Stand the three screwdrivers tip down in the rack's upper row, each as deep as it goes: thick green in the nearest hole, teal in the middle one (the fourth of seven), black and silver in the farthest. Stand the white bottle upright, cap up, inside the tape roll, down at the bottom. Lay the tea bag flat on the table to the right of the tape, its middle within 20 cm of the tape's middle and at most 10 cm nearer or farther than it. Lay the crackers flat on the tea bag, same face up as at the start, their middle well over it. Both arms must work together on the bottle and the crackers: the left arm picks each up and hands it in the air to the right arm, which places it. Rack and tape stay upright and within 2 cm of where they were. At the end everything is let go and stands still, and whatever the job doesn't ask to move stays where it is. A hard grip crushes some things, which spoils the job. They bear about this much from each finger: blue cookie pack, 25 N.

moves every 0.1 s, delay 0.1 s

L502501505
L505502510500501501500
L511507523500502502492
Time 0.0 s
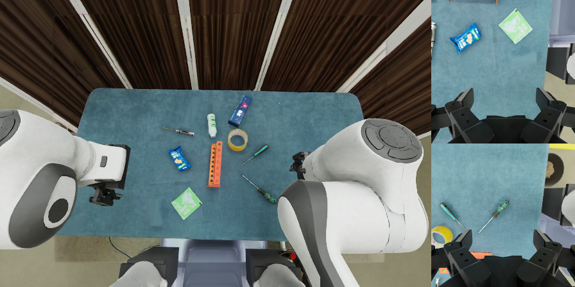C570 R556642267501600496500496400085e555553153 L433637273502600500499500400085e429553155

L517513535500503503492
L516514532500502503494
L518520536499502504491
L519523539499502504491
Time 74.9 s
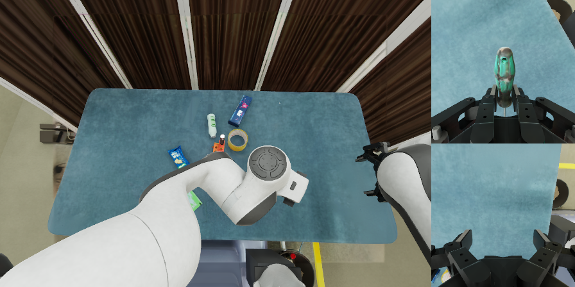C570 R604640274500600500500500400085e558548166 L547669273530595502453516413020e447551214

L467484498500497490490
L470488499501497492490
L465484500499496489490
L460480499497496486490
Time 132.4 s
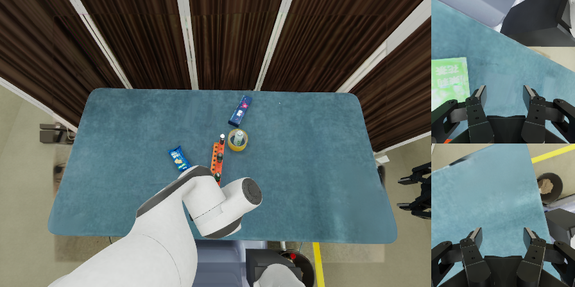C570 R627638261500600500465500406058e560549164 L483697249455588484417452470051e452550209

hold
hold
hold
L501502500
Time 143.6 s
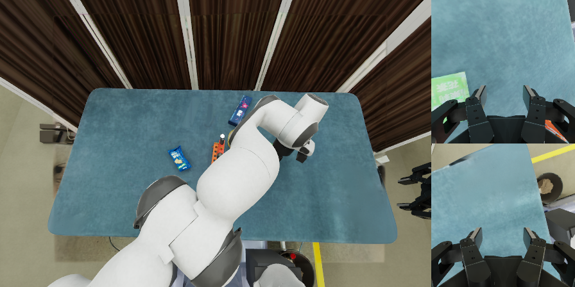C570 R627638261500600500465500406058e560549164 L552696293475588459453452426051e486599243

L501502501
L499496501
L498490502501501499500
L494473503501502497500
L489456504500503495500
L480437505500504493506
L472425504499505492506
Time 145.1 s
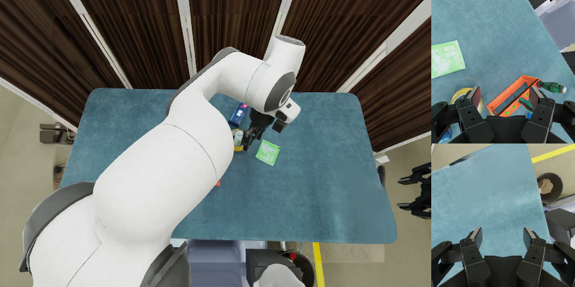C570 R627638261500600500465500406058e560549164 L528656306490593463435466432067e465569237

L464487497499503497500
L461490500499503496500
L455490504500504495500
L463491504500503495500
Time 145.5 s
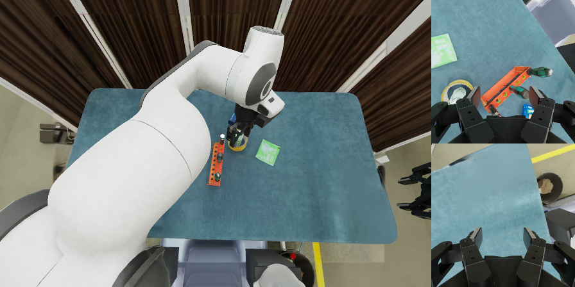C570 R627638261500600500465500406058e560549164 L517653308492592463432468435067e459565235

L461494505500502495507
L460496505501503495507
L455499506501503494505
L464499503501503495500
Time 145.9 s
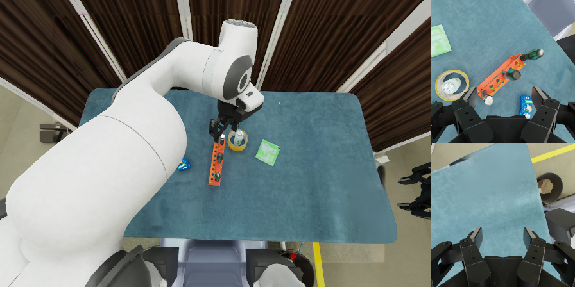C570 R627638261500600500465500406058e560549164 L506652311495593463428471437074e454562233

L462502502501503495500
L461505503501503495500
L458508504501503494500
L466506502500502495500
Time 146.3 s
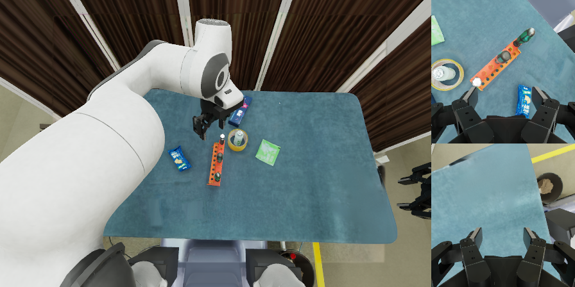C570 R627638261500600500465500406058e560549164 L495654315498593464425475439074e450560233

L465509502500503495500
L465512502501503495500
L462515503501504494500
L469511501501503495500
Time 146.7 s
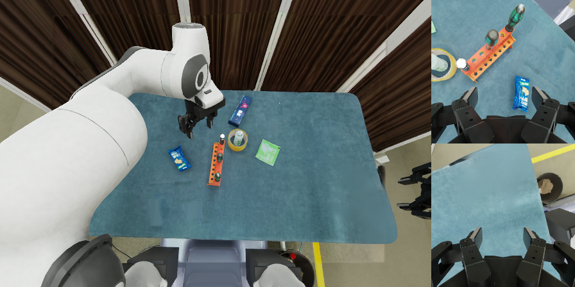C570 R627638261500600500465500406058e560549164 L484658317502593464422479441074e447559233

L469515500501503495500
L469518500502503495500
L466523500502503494500
L473518499501502495500
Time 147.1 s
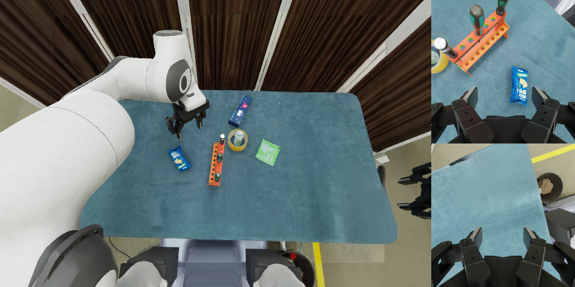C570 R627638261500600500465500406058e560549164 L474665319505593465420483443074e444559234

L474522498501503495500
L475526498501503495500
L474533498501504494500
L480527498501503495500
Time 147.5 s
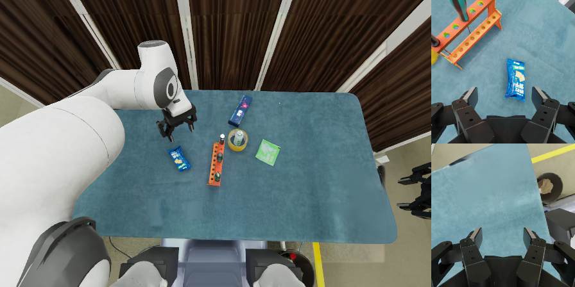C570 R627638261500600500465500406058e560549164 L466672319509593466417488445074e441559235

L481532498501503495500
L484535497501503495500
L484539496501504495500
L487533496501503496500
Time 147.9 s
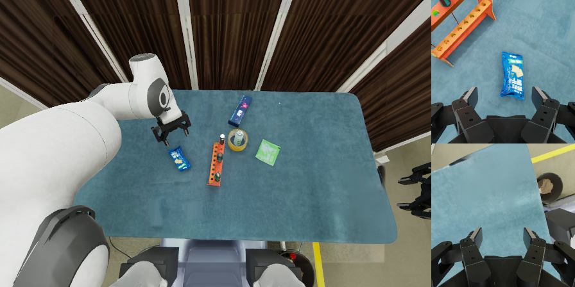C570 R627638261500600500465500406058e560549164 L460681318513593466415492447074e440561237

L490530496501503496500
L493525497501502496500
L495522497501502497500
L496519497501502497500
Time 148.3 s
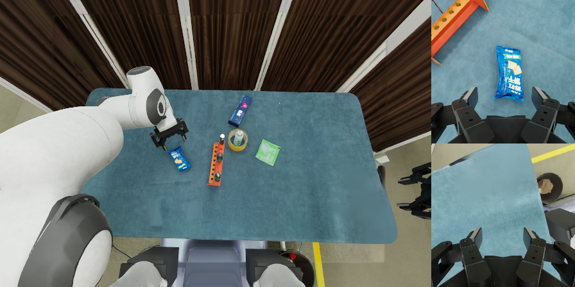C570 R627638261500600500465500406058e560549164 L457691317515593467414496449074e439563240

L497517498500502497500
L497514499
L498512499
L499512500501501498500
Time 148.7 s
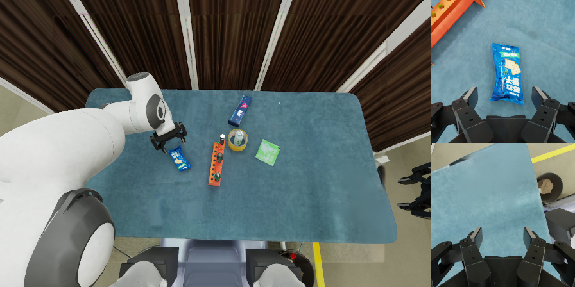C570 R627638261500600500465500406058e560549164 L456695316516593466413497450074e439564241

L500511499
L500511499
L501509499
L501506500
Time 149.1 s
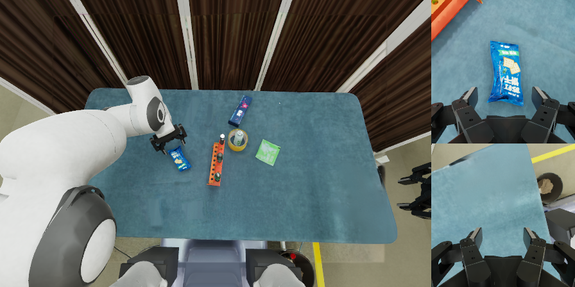C570 R627638261500600500465500406058e560549164 L455698315517593467413498451074e439565242

L501504500
L501502501
L501502501
L501502501
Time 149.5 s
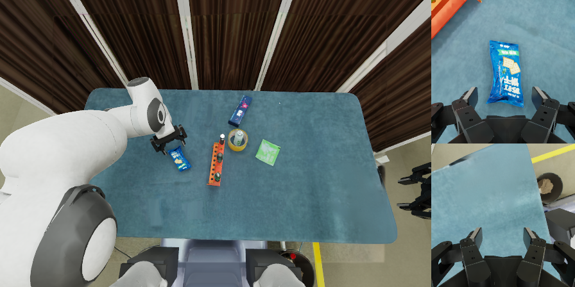C570 R627638261500600500465500406058e560549164 L455699315517593467413499451074e439565243

hold
hold
hold
hold
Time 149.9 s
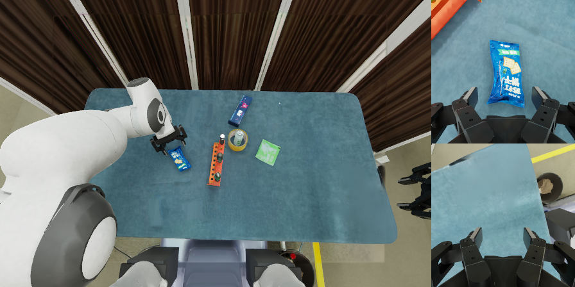C570 R627638261500600500465500406058e560549164 L455699315518593467413499451074e439565243

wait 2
L500501499500501499500
L501503497
L502509494
L502515490
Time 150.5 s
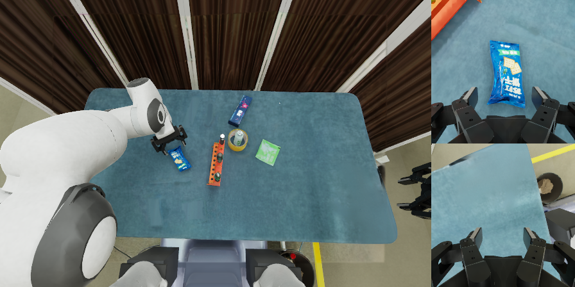C570 R627638261500600500465500406058e560549164 L455700315518593467413500451074e439565243

L502514491
L502514491
L502513492
L502512493
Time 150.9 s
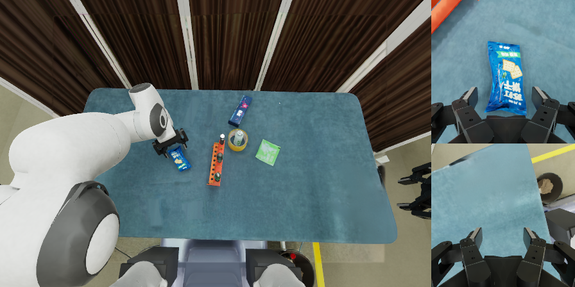C570 R627638261500600500465500406058e560549164 L456704313518593467412500452074e439566244

L502510494
L501509494
L501509495
L501509495
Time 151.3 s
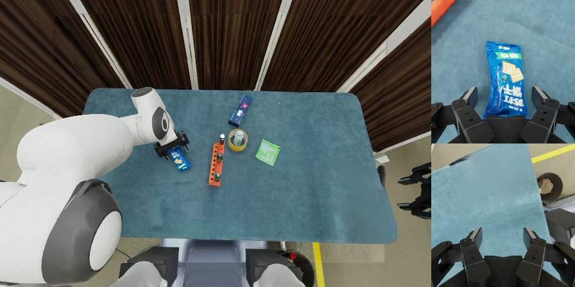C570 R627638261500600500465500406058e560549164 L457707311518593467412500452074e439567245

L501507496
L501505496
L501504497
L501502497
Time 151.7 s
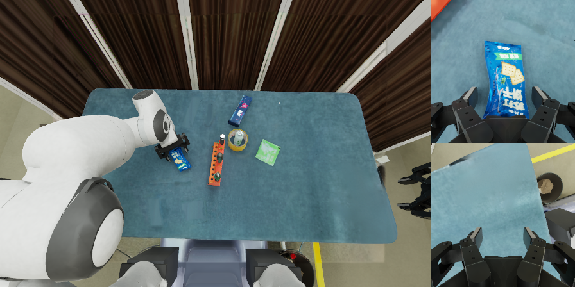C570 R627638261500600500465500406058e560549164 L457709311518592467412500452074e440568246

L501501498
L500501498
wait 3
L500500499500501501476
L500500499500501501476
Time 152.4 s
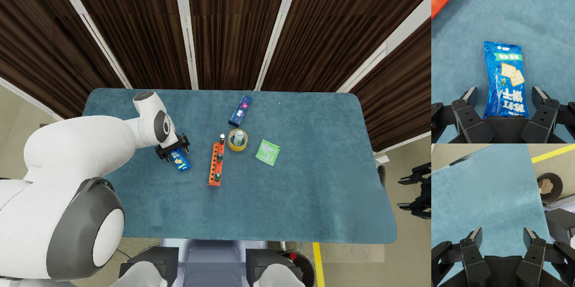C570 R627638261500600500465500406058e560549164 L457710310518593467412500452073e440568246

L500499500500501501480
L500499500500501501489
hold
hold
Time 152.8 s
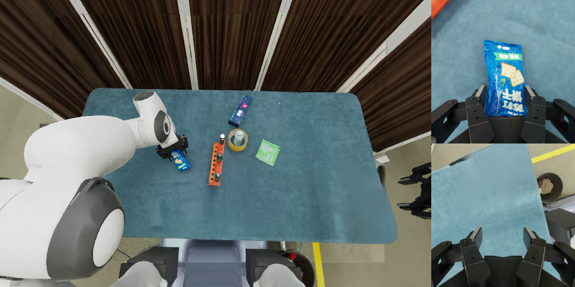C570 R627638261500600500465500406058e560549164 L457710310518593467412500452051e440568246

hold
hold
L498499500
L498499500
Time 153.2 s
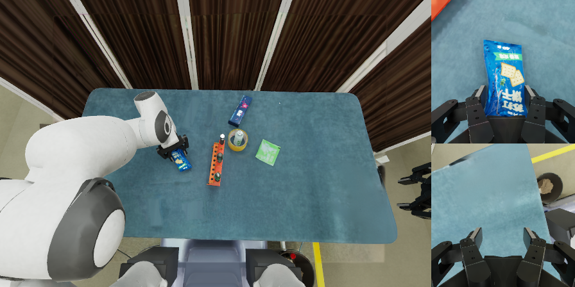C570 R627638261500600500465500406058e560549164 L458710310518593467412500452051e440568246

L498499500
L498499500
L498499500
hold
hold
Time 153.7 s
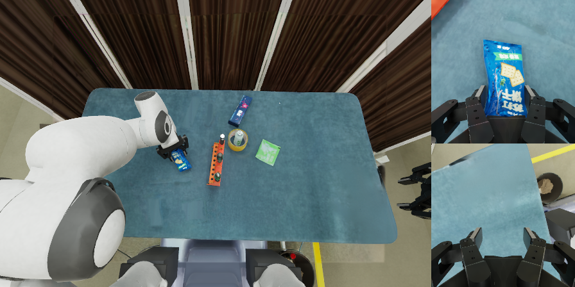C570 R627638261500600500465500406058e560549164 L457710310517593467412500453051e440568246

hold
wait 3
L501496500
L501493500
L501482500
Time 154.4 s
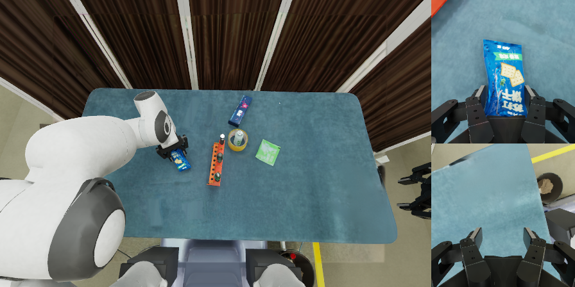C570 R627638261500600500465500406058e560549164 L457710310517593467412499453051e440568246

L502472499
L503459498
L504450496
L504454494
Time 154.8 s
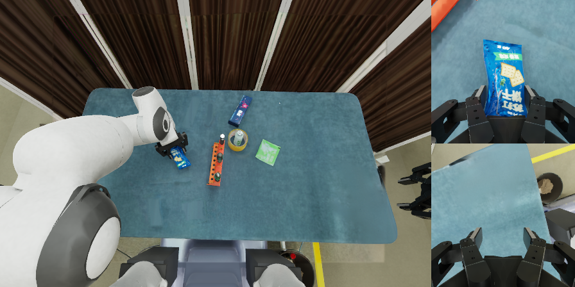C570 R627638261500600500465500406058e560549164 L458703311517593468412500453051e440565243

L504453493
L505453492
L504455492
R496501502500499501500 L505453492
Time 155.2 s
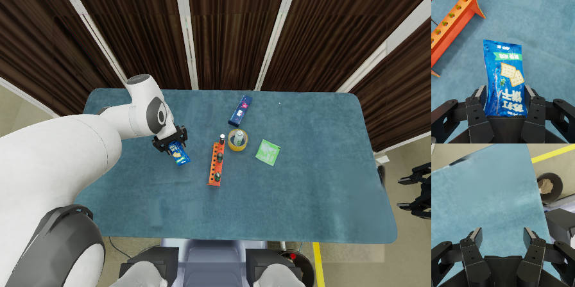C570 R627638261500600500465500406058e560549164 L459690312517593468412500453051e439560236

R492501504 L505451493
R489501506500498502500 L505453494
R478501511500497504500 L508452495498498500500
R469502515500496505500 L511451496499496500500
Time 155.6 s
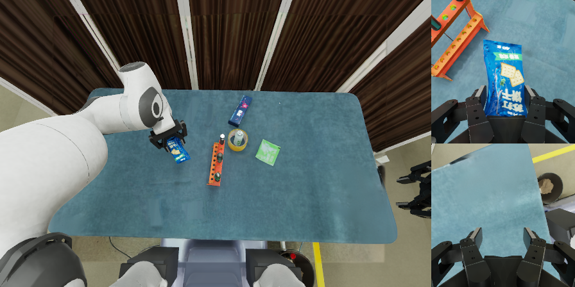C570 R626638262500600500466500406058e561549164 L460676311517593468412500452051e437555228

R464502517500496506500 L512454497499495500500
R458503520500496507508 L518459496499492500500
R455505521500496507508 L523463495499490500500
R452506522500495508506 L528466494499488500500
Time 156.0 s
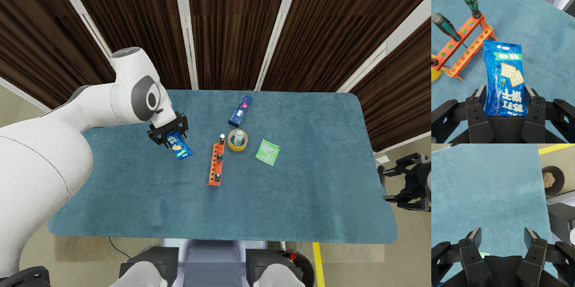C570 R617638267495600500471499404063e562549164 L464664310518594471415500447051e437552222

R462506516500497506500 L524474494498490500500
R462507516499497506505 L531479494498489499500
R460508516499497507505 L537482493498487498500
R455509519500496508500 L544483493499485498500
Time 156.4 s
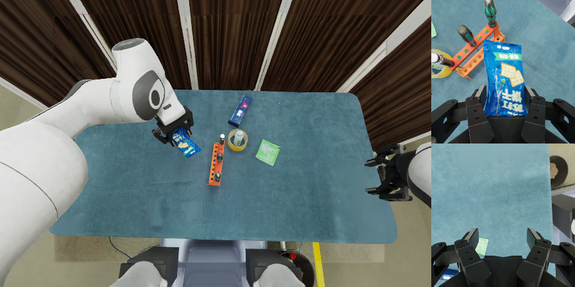C570 R606638273490599501476498403069e563548166 L471656310519595474422499438051e437550217

R463508515499497506500 L537486494499488498500
R462508516500497506500 L539489495500487498500
R461508518500497506500 L542493496501485498500
R456509521500496507500 L547495496501483498500
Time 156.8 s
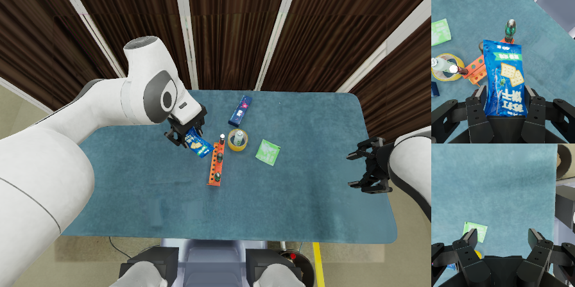C570 R595640278484599500481497402071e564548169 L481652308522595476430498429051e438550215

R465508518500497506500 L538497495501487498500
R465508520501497506505 L539500494500486497500
R464508523502497506505 L540501494500485497500
R460508527503496506500 L544502494501483497500
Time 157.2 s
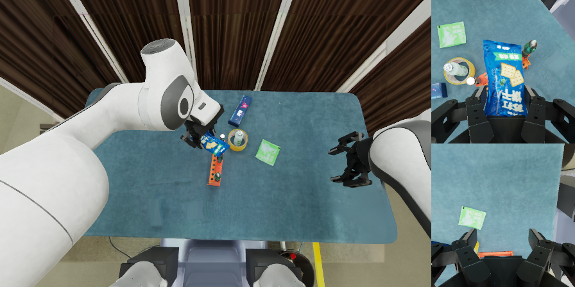C570 R584641282478597499486495401074e564547172 L493651307524595480440498420051e440549214

R468507524502497505500 L536502494501487497500
R466507525502496505500 L538504493500486497500
R465507526502496505500 L540505493500485497500
R460507529503496506500 L545507494500483497500
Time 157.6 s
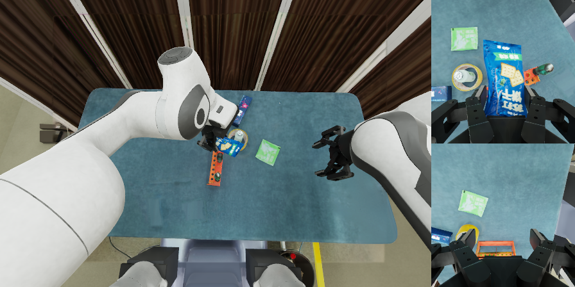C570 R573642287472596499490496401076e565547176 L504652306527595484452499412051e441549213

R468506525502497505500 L537507495500487497500
R467507525502497505500 L539510495499486496500
R466508526502497505500 L541514497499484496500
R462509528503496506500 L545518498499482496500
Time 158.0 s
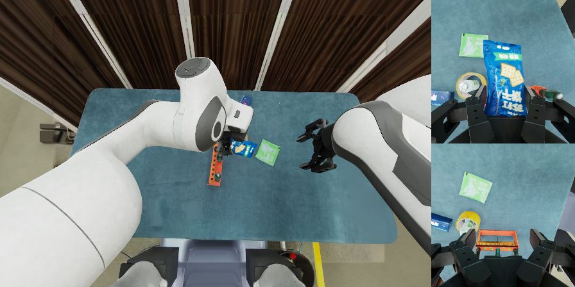C570 R563643293467594499495497400076e564546181 L515653303530595489465500406051e443550213

R461514526503496505500 L549522497499482496500
R461520525503497505500 L551525496498482496500
R472519519502498503500 L539521498498486496500
R478525514 L529518500498489496500
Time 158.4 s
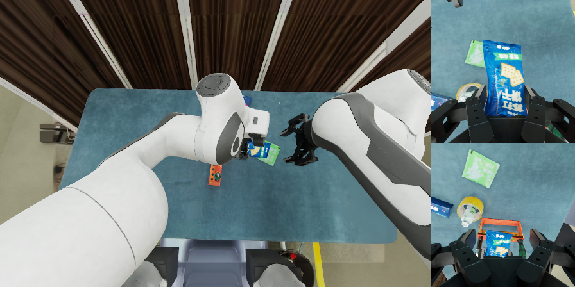C570 R551646298462593499499499400076e563546187 L528658302534594494481501402051e447551214

R484527511 L521515502499491497500
R488525509 L515510504499493497500
R489526506 L511507503499495497500
R489525504 L509505502499496497500
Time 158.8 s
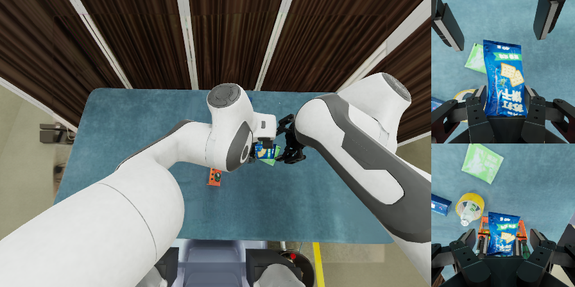C570 R547652301462592498501498400076e561546192 L533661301535594496488500401051e449552216

R490523503 L508504502499497497500
R490520502 L507503502499498498500
R491517502 L507504502
R492516502 L506504502
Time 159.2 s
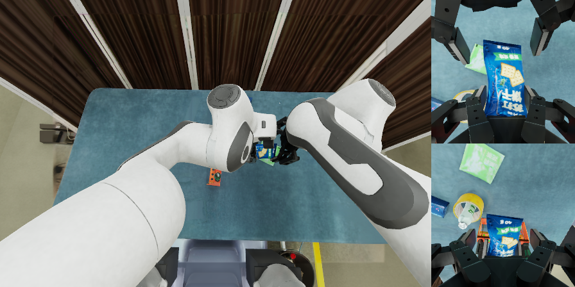C570 R545656301462592498501498400076e560546195 L533662301536593496490500401051e450552217

R493516502 L505503502
R493515502 L503501502
R494514502 L501499503
R494513501 L500498503
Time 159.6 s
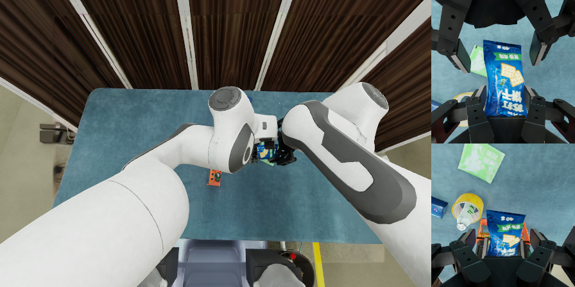C570 R544659301462592498501498400076e560546196 L535663301537593496491499400051e450553217

R494511501 L500498502
R495509501
R496508502
R496507502
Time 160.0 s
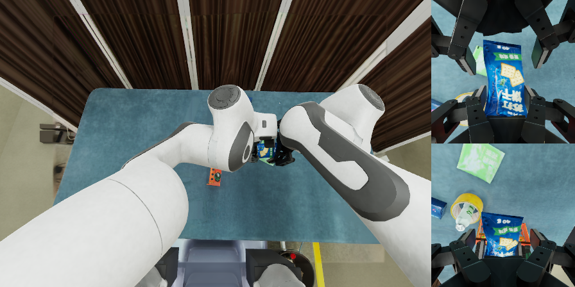C570 R544660301462592498501498400076e560546197 L535662302537593496491500400051e450553218

R497507501
R498505500
R500503500500500501472
R501500500500500501472
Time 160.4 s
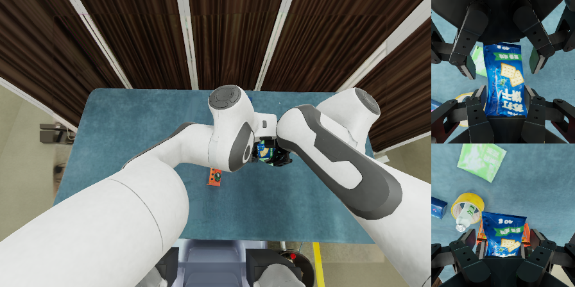C570 R542662301461592500500500400074e559546197 L535662302537593496491500400051e450553218

R502499501500500500475
R502499501500500500483
R502499500500500500492
R501498500
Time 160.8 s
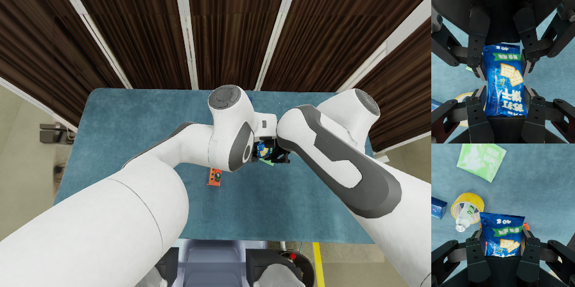C570 R542662301461592500500500400047e559546198 L535662302537593496491500400051e450553218

hold
hold
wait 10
L499500500500500500523
L499500500500500500523
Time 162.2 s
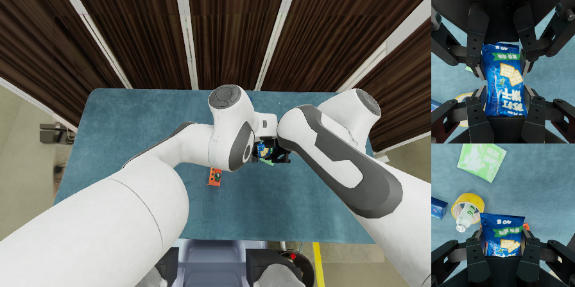C570 R543662301461592500500500400047e559546198 L535662302537593496491499400052e450553218

L499500500501500500520
L500500501501500500512
R499502498
R499502498
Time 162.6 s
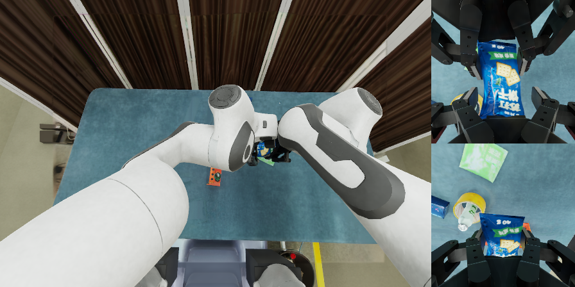C570 R543661302461592501500500400047e559546197 L535662301537593495490499400074e450553218

R499502498
R500502499
R500502499
hold
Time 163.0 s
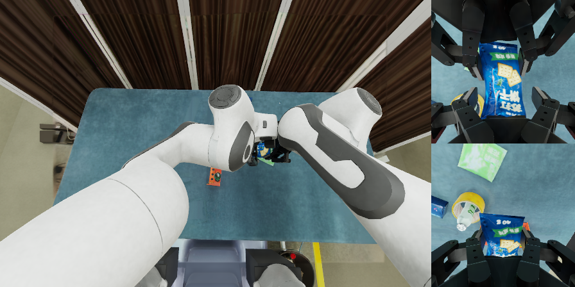C570 R543662302461592500500500400047e559546197 L535662301537593495491499400074e450553218

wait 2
L499497501
L497494501
L493484501
L490475501
R503503501500501500500 L486466500
R505505503500503500500 L483461498
R513514508500507499500 L484465496
